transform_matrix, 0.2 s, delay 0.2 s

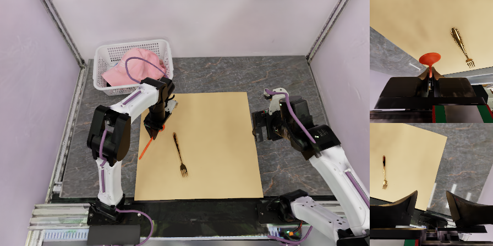R 247 -224 209, 66 19 -72, 28 -96 1, 82. L 295 177 66, -10 6 -99, -46 -89 -1, 6. Camera -140 38 963, 48 2 -88, -1 -100 -2
right matrix: 0.692 0.281 0.665 0.247 0.207 -0.960 0.190 -0.224 0.692 0.006 -0.722 0.209; gripper: 0.082
left matrix: 0.881 -0.462 -0.104 0.295 -0.458 -0.887 0.060 0.177 -0.120 -0.005 -0.993 0.066; gripper: 0.006

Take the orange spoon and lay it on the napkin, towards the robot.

right matrix: 0.630 0.179 0.756 0.200 0.127 -0.984 0.127 -0.133 0.766 0.016 -0.642 0.184; gripper: 0.065
left matrix: 0.969 -0.244 -0.042 0.345 -0.246 -0.967 -0.070 0.096 -0.024 0.079 -0.997 0.087; gripper: 0.000
